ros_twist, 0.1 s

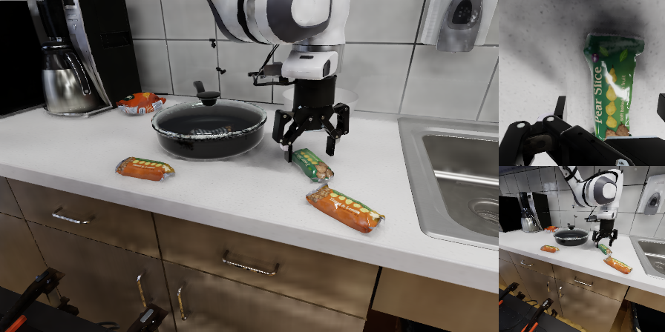R 555 -269 25, -1 -1 -100, 58 -81 0, 87. Camera 9 -336 293, 83 30 -47, 33 -94 -2

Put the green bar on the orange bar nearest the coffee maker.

twist: {linear: {x: -0.004, y: 0.000, z: -0.008}, angular: {x: 0.00, y: 0.00, z: 0.00}}
gripper: {position: 0.083}
